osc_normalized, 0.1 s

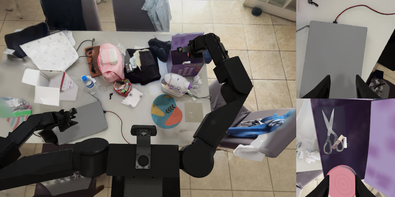R 602 -266 268, 29 5 -95, 95 10 30, 35. L 195 396 211, 21 -38 -90, -87 -49 1, 34. Camera 2 -17 1172, 32 0 -95, 2 -100 0

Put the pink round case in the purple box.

[0.047, -0.003, -0.018, -0.009, 0.001, 0.012, 0.39, 0.000, 0.000, 0.000, 0.000, 0.000, 0.000, 0.32]
